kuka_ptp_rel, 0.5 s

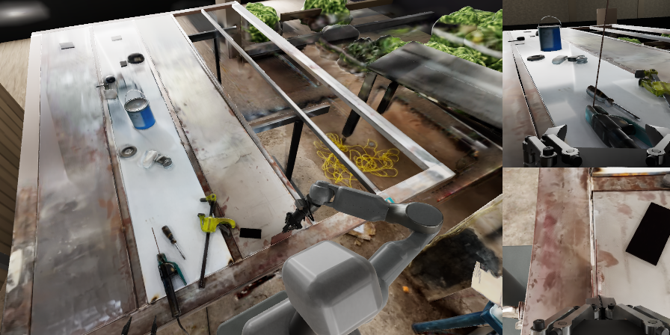R joints 87 20 -127 112 52 -19 -60, 376 -204 76, 1 50 -87, 100 -1 0, 2. L joints 92 -69 -103 -118 -24 30 78, 293 447 143, 89 -38 -24, -40 -92 0, 89. Camera -13 156 1178, 58 -28 -77, -44 -90 0

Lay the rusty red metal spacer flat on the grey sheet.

R: PTP_REL {A1 1.15, A2 0.20, A3 0.22, A4 -0.15, A5 0.39, A6 -0.58, A7 -1.25}
R: GRIP(0.0)
